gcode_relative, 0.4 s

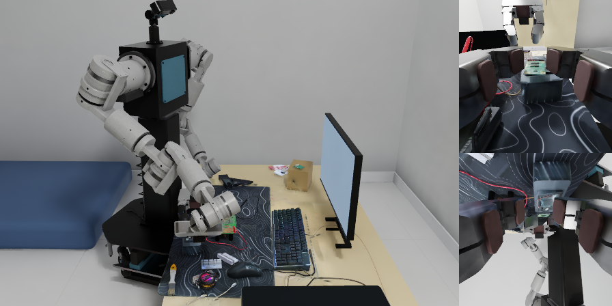R 332 -339 101, -35 74 -57, -91 -41 3, 52. L 250 -214 76, 35 -94 0, -93 -35 -7, 33. Camera 940 -1678 962, -32 88 -34, 94 34 0

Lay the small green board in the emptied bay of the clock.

T1 G91 G1 X0.0 Y0.0 Z0.0 A0.0 B0.0 C0.0 S51.4
T2 G91 G1 X5.2 Y-13.4 Z0.4 A0.4 B-1.0 C1.0 S32.3
